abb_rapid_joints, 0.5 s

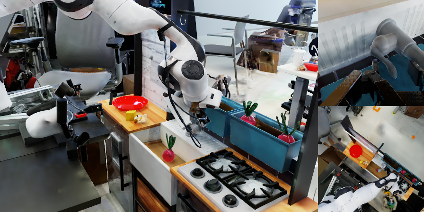R joints -17 72 -19 -67 76 124 -71, 713 -265 202, 44 46 -78, -5 87 48, 49. Camera 48 -1166 735, 44 81 -39, 88 -48 0
MoveAbsJ [-16.9,71.5,-19.2,-67.2,75.6,124.3,-71.0], vmax, fine, tool0;
g_MoveTo 49.5;

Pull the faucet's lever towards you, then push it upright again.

MoveAbsJ [-16.7,71.0,-19.2,-68.2,75.7,124.2,-71.4], vmax, fine, tool0;
g_MoveTo 48.9;
